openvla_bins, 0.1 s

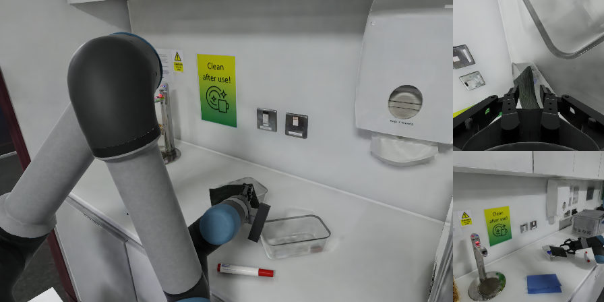R 55 153 886, 25 1 97, -32 94 7, 36. Camera 573, -3 -91 -41

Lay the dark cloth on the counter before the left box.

128 123 127 128 128 128 0
